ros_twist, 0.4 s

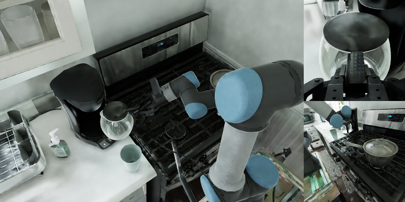R 510 196 179, 34 79 -50, 92 -40 0, 20. Camera -59 516 991, 53 -38 -75, -58 -81 0

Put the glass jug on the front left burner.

twist: {linear: {x: -0.008, y: -0.011, z: 0.038}, angular: {x: 0.00, y: 0.00, z: 0.00}}
gripper: {position: 0.000}
